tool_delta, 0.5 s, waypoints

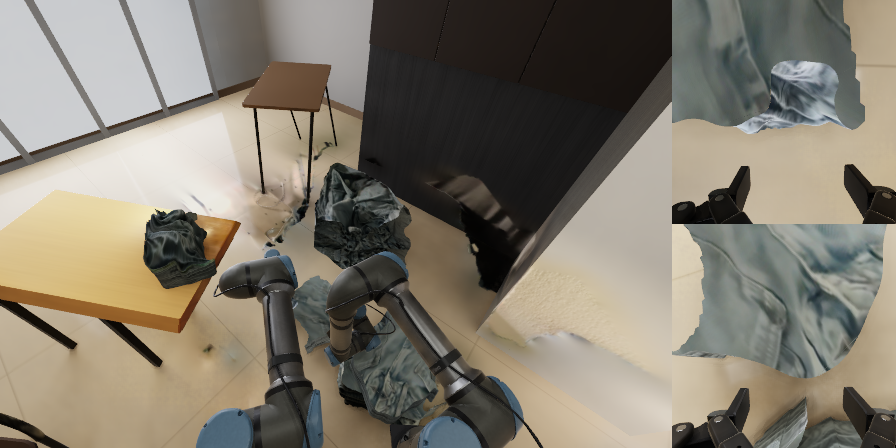R 55 1378 623, -20 96 17, 83 7 55, 87. L -254 1400 842, 4 100 -3, -61 0 -79, 88. Camera 1515, 2 72 70, 100 -3 0

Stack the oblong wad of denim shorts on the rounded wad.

R501484514500501505501 L500500500500500499501
